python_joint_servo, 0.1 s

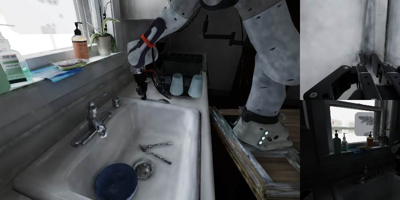R joints -17 33 -15 -107 8 131 -17, 503 -313 14, -15 5 -99, 31 95 0, 18. Camera 457 510 433, 1 -88 -47, -100 -1 0
arm.servo_j([-0.301, 0.576, -0.261, -1.874, 0.145, 2.280, -0.304])
arm.gripper.move(0.018)

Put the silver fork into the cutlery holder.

arm.servo_j([-0.295, 0.541, -0.268, -1.888, 0.137, 2.259, -0.298])
arm.gripper.move(0.000)
